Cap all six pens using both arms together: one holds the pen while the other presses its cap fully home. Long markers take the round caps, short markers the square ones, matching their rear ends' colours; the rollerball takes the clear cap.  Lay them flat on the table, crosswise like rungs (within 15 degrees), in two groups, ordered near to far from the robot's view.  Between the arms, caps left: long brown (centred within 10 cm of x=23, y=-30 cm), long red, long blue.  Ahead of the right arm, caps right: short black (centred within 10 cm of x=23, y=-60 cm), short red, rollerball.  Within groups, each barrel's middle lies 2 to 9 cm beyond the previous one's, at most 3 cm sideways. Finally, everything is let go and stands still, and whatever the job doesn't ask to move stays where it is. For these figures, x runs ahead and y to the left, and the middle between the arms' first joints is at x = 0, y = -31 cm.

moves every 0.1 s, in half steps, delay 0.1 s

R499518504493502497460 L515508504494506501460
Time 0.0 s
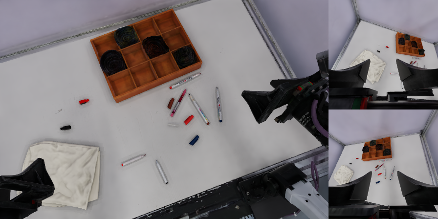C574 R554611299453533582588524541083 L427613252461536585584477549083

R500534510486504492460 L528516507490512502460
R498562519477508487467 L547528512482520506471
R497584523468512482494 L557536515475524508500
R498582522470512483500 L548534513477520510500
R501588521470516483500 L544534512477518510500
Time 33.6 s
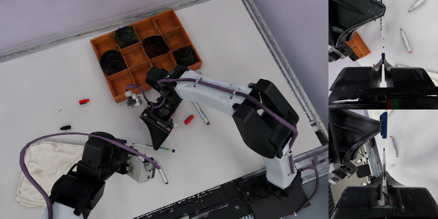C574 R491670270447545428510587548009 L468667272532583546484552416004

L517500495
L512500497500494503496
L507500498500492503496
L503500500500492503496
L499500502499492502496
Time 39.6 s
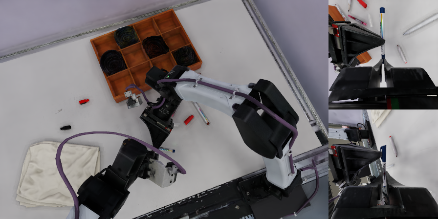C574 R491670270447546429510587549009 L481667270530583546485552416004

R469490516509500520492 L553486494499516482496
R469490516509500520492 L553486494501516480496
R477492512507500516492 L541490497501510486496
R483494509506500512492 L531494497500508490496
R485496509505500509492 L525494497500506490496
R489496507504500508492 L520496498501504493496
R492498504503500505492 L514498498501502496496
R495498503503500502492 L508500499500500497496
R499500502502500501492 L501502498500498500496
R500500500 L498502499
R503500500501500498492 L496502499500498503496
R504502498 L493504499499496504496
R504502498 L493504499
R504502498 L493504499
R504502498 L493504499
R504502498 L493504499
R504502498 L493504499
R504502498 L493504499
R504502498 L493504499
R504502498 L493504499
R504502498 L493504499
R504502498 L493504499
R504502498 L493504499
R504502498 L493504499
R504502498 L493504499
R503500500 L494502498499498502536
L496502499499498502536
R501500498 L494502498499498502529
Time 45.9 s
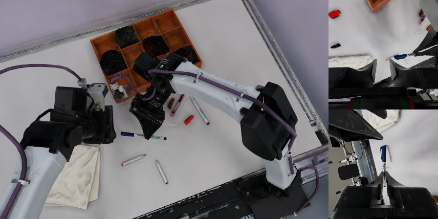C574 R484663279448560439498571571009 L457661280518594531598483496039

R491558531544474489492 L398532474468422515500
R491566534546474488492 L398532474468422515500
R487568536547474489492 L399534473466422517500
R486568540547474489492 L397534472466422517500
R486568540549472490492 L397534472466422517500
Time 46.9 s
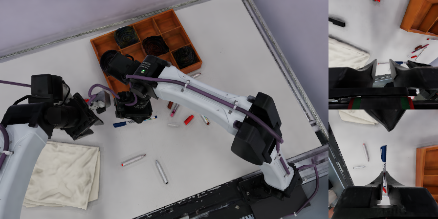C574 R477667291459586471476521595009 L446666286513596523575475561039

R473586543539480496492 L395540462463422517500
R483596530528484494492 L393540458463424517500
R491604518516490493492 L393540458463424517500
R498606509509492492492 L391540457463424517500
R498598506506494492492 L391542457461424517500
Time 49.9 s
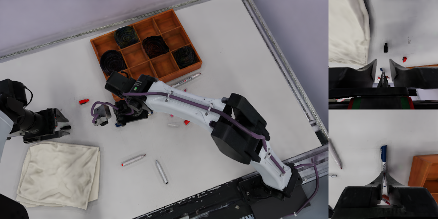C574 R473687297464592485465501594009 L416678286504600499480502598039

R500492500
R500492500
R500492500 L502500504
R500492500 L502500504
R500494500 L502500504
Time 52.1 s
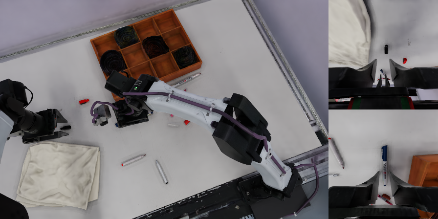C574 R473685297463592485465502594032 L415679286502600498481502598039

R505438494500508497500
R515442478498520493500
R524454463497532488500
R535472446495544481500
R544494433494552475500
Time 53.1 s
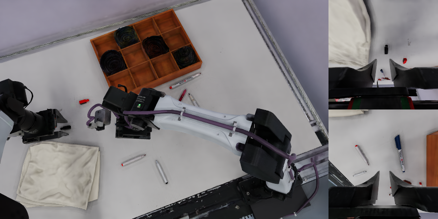C574 R480674282469595492501509600032 L415679286502600498481502598039

R550510440498562473500 L488504508
R549510442498564473500 L483512515500498500500
R551514443497564472500 L481516518
R552516444498564470500 L482520513
R552518444500562472500 L485524509
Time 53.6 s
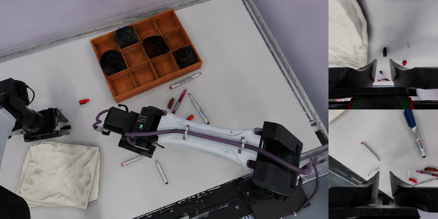C574 R487674270478598496533511594032 L414682287502600497481504598039

R553520443500562472500 L488524508
R552518444500558472500 L491524505
R541514461503548477500 L493522499
R538514472505542478500 L495520496
R537516476505536478500 L497516495
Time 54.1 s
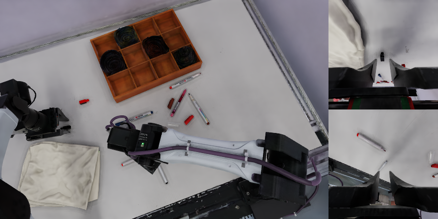C574 R493676259488599496560510579032 L413686289502600498481502598039

R536516478506534479500 L497514495
R535516479505528481500 L497514495
R532514482507524482500 L497514495
R530512488505520484500 L497514495
R529512490505520484500 L496512492
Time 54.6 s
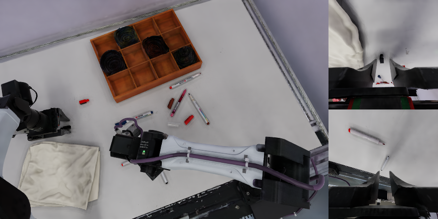C574 R496677254493600496572508569032 L413687289502600499481502598039

R530514488507518482500 L496512492
R531516487507518482500 L496512492
R527514491507514485500 L496510492
R525512497507510485500 L496508492
R523510503507506488500 L496508492
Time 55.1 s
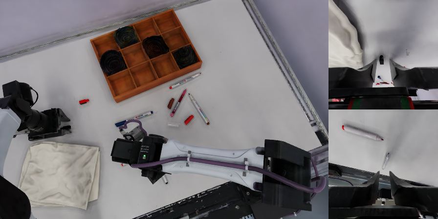C574 R497678252496600495578506563032 L413688289501600499481501598039

R520508503507504488500 L496508492
R520508503507504488500 L496508492
R522510505507504488500 L496508492
R519508505509502489500 L498506493
R515508504506500492500 L498506493
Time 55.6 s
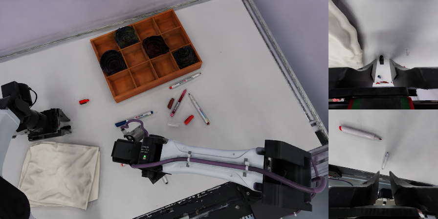C574 R498678252497600497579504561032 L413688289503600500480501598039

R510508503503500493500 L496506492
R506506502 L496506492
R502506501 L498506493
R500506500 L498506493
R497506500 L498506493
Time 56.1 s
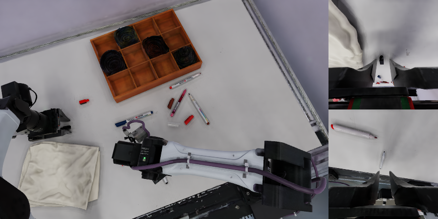C574 R500678252500600499579500561032 L413688289503600500480501598039

R497506500 L498506493
R497506500 L498506493
R497506500 L498506493
R497506500 L498506493
R497506500 L498506493
R497504500 L498506493
L498506493
R496498499 L498506493
R496498499 L498506493
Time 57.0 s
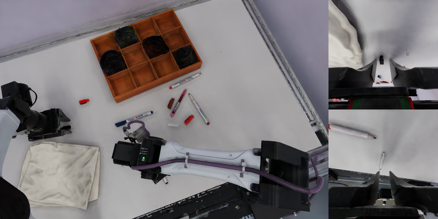C574 R500679252502600499579499561032 L413688289503600500480501598039

R496498499 L498506493
R497498500500500503506 L498506493498498503461
R497498500500500503506 L498506493498498503461
R498498499499500502505 L498502490496498502476
L499502489495498503489
L499502489495498503489
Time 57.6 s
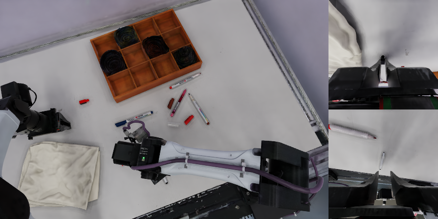C574 R500679252502600499579499561038 L412688289503600501480500598011

L499502489495500503489
L499502489
L499502489
L499502489
L499502489
L499486489
L499470489
L499442489
L497412488
L498412493
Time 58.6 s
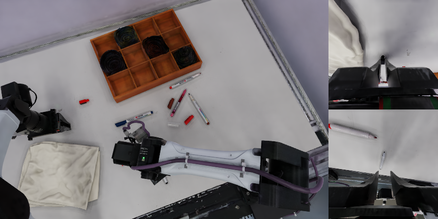C574 R500679252501600498579500561038 L413688288503600498480503598011

L489404491501510508490
L483404479500522513490
L478402467498536516490
L470400461497544520490
L467402455495550522490
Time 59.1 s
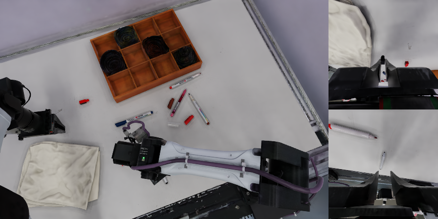C574 R500679252501600498579500561038 L411679284500600493490507599011

L465406451495552522490
L463408450494554523490
L463410450494556523490
L464414448493556525490
L465418444491556524490
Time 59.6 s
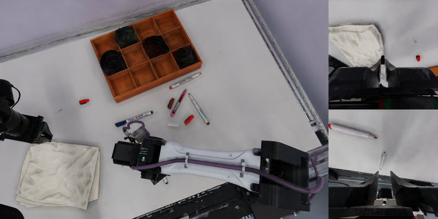C574 R500679252501600498579500561038 L406670276487599490519513597011

L465422441490556522490
L466426440490556522490
L465428441488556524490
L464428443490554525490
L462428449493554525490
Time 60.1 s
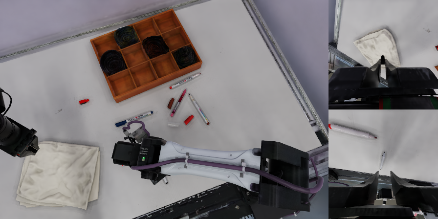C574 R500679252501600498579500561038 L401661266474596489547523585011

L459428452493554525490
L459430455494556526490
L460432458494556526490
L460434458494556526490
L457432461496556527490
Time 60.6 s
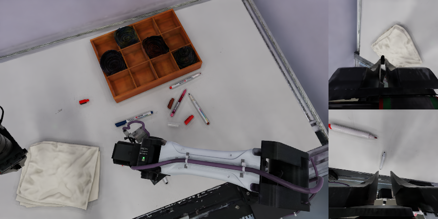C574 R500679252501600498579500561038 L397654255462592491569534564011

L456434462496554527490
L458434463496556527490
R502500497502506501500 L458434466496556527490
R502502494502514501500 L458436466496556527490
R504508488502526501500 L458436466496556527490
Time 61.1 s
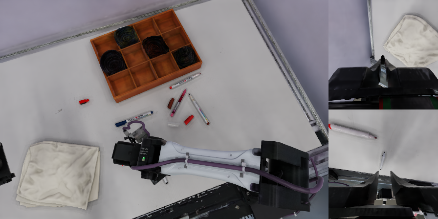C574 R500679252501600498580500560038 L392647245452588500582545536011

R504508483502536501500 L459436468496556527490
R500514484502532501500 L460438470496556527490
R496520486500524503500 L461440472496558527490
R493526489502514504500 L463442476496558525490
R493532492500508503500 L466442478496560525490
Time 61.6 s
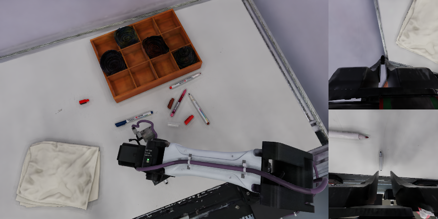C574 R502682250502600498588499548038 L386641234444582509583556507011

R493532492 L467442481497562523490
R492530494 L470446486498560522490
R495526493 L477452500501550518490
R499528492 L481456508503546518490
R501528493 L484462510505542517490
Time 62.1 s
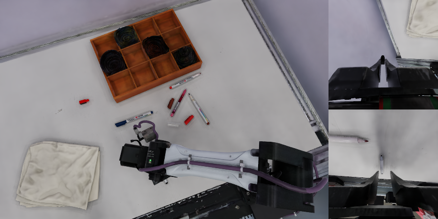C574 R501685250499600499589502546038 L380636225441578520576562481011

R502528491 L485462506505536517490
R503528493 L487458507506532515490
R505528491499502494500 L489460514509530515490
R507530491501502493500 L489462514507526513490
R507532491499502492500 L488462511509526515490
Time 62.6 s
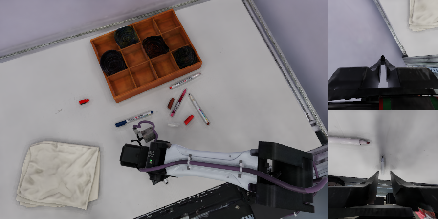C574 R500686250497600499589503546038 L378634222442577526570564467011

R506532492499502492500 L490462510509526515490
R506530492499500492500 L491462511510522513490
R506530492499502492500 L495464519511518512490
R509530492499502492500 L498468524511514512490
R509528492499500492500 L497468523512510510490
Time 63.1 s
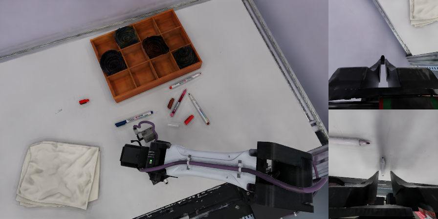C574 R500686250497600499589503546038 L377633220443576530565564460011

R509528492499500492500 L497468520512508510490
R508524493499500492500 L497468520512508510490
R505516494 L496470517511506509490
R504512495 L497474513509504507490
R504512495 L497482510506502505490
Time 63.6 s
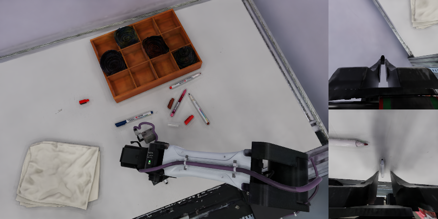C574 R501688250499600499589502546038 L377631222442574535562567460011

R504512495 L498486506
R504512495 L498488503
R504512495 L497492500
R504512495 L498496499
R505512497
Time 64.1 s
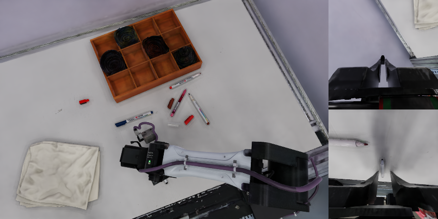C574 R501688250499600499589502546038 L377629223441572537561569461011

R504512495
R504512495
R504512495
R504510495501502496462 L522506507500506500490
R504508495501502496462 L540510517501514498490
R502506497500500497476 L566518527503522500490
R500506497501500498493 L583534531502528497490
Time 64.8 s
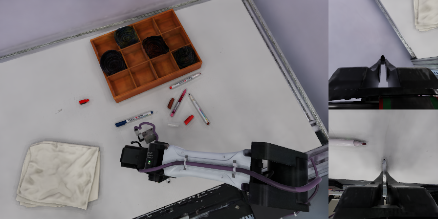C574 R501688250500600499589501546008 L379627225441569541557572461011

R500506497501500498493 L590550531501530493490
R500506497501500498493 L592554530500530490490
R500506497 L590556528499528489490
R500506497 L590556528499528489490
R500494497 L588556527498526490490
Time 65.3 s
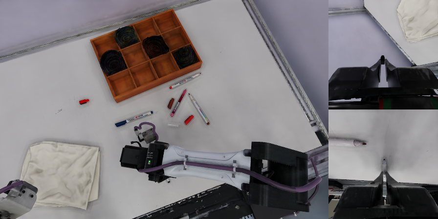C574 R501688250500600499589501546008 L396630233450565558544576452011

R500484497 L584556523496524492490
R500474497 L579558520495520493490
R500454497 L573556517495518496490
R498432499 L570552518497516498490
R496416502 L567548518498516499490
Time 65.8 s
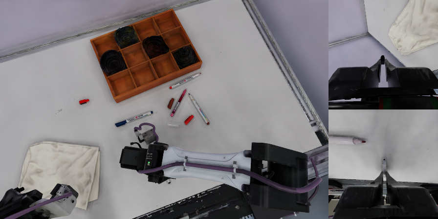C574 R501687249501600499589500546008 L415635240469564570532577444011

R499416504499500504493 L565544521500514500490
R503418505498498509493 L564540526503514500490
R508422506497496510493 L563538527504514501490
R510432510493494515493 L562538529506514502490
R511442512491492518493 L562538532506514502490
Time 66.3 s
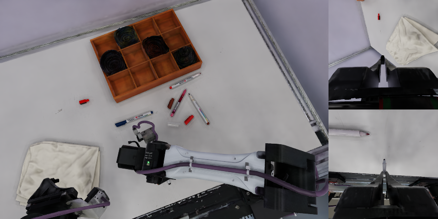C574 R502679249501600498589500546008 L432641246485563576520577440011

R515450517488490518493 L562540534506516502490
R522458520485486522493 L564540538506516502490
R522460520484484526493 L567540538506518502490
R519462521483482530493 L570536538507518503490
R517458521483480535493 L571536539509520502490
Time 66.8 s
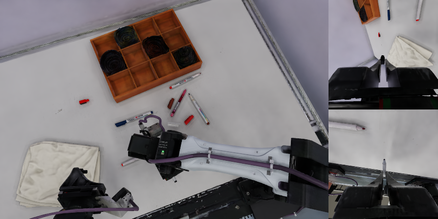C574 R507675251495599490587509549008 L447647252499561579508579439011

R512460523480478538493 L571534539509520502490
R514462521479476539493 L570534541510522500490
R515466520478476541493 L574532542512524502490
R515466520479474542493 L580534541512528502490
R515466517481474543493 L581532539512530502490
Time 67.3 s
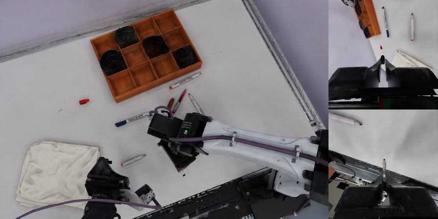C574 R512673255482596476581528552008 L461653259512559580498581441011

R515466520479472545493 L584530539512532502490
R518468519478472547493 L584530536512532502490
R515470517481474543493 L577524531511530499490
R517474517481474546493 L577528531510532500490
R520476513478472549493 L580528531510532500490
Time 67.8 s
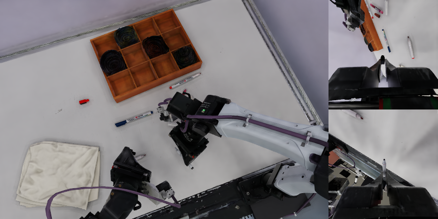C574 R518672260470587461570548553008 L476660266526557578486582445011

R518478512479474545493 L570526525510528500490
R515480510482476539493 L574524526510530500490
R514486501482478532493 L577516528512532497490
R514488496484482526493 L568510527512528497490
R508486496487488520493 L570506528512528497490
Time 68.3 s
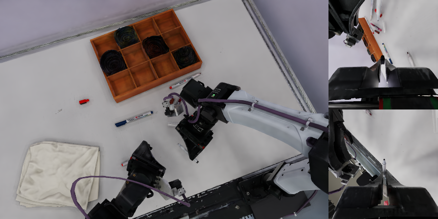C574 R521672264459577451553564555008 L488667271537557573476582449011

R505484494490492515493 L567496525514524496490
R502484491490494512493 L564496526514522496490
R501486493491496511493 L555500518510520498490
R502486494493498509493 L543502514508518499490
R502486494492498507493 L535500510507514498490
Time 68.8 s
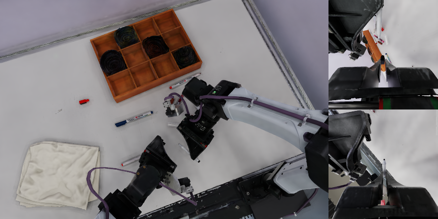C574 R521672264457574448548568556008 L498670275547554570471584455011

R501488496493498505493 L531500509506512499490
R501492496495498503493 L528502507506512499490
R498494499 L526504506506512499490
R499496502 L526506506504510501490
R498498503 L523506506504510501490
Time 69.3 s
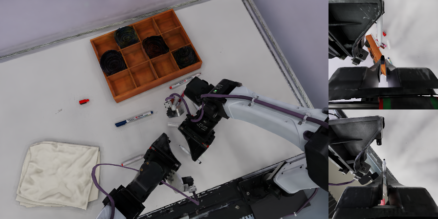C574 R522670263456571444546571554008 L502671277551552568469585458011

R496498505 L519502505503508500490
R496500505 L514500501503506500490
R496498505 L508500499
R496498505 L507502498
R496498505 L507502498
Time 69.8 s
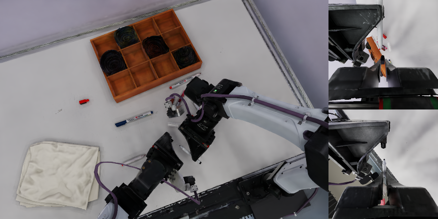C574 R522670263456570444545571554008 L504671278553551567468586460011

L506502499
L506502499
L504502498
hold
hold
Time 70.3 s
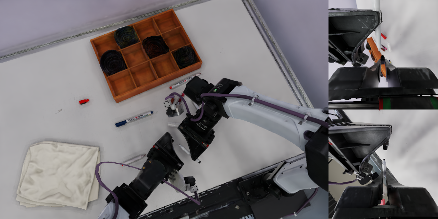C574 R522670263456570445545571554008 L505671278554551567467586461011

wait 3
L502496501
L503492502
L508490499
L509494495
L507500491
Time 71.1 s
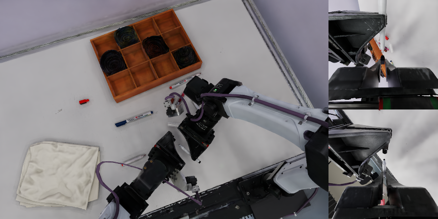C574 R522670263456570445545571554008 L506670278555550567468587462011

L502504491
L495504496498496503490
L491502498498494503490
L491502498498494503490
L491504498496494502490
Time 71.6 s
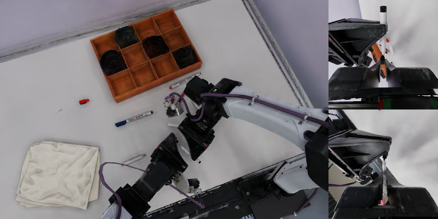C574 R522670263456570445545571554008 L508669277556550566467587463011

L493502499
L493502499
L493500499
L493500499
L494498501
